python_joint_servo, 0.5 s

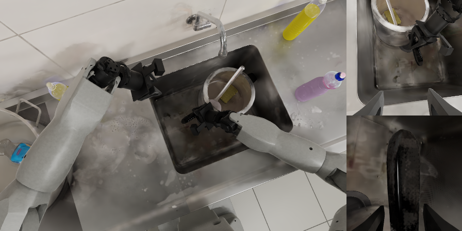R joints -18 -53 48 107 23 -17 40, 525 -161 183, 45 41 -79, 81 18 55, 41. L joints 81 34 -84 -83 41 39 66, 619 -22 457, -18 -58 -79, -98 7 17, 46. Camera 400 1 1197, 15 -6 -99, -34 -94 0
right.servo_j([-0.313, -0.933, 0.836, 1.874, 0.402, -0.298, 0.689])
right.gripper.move(0.041)
left.servo_j([1.420, 0.598, -1.475, -1.456, 0.713, 0.679, 1.151])
left.gripper.move(0.046)

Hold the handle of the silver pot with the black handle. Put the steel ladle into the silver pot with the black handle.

right.gripper.move(0.064)
left.gripper.move(0.048)
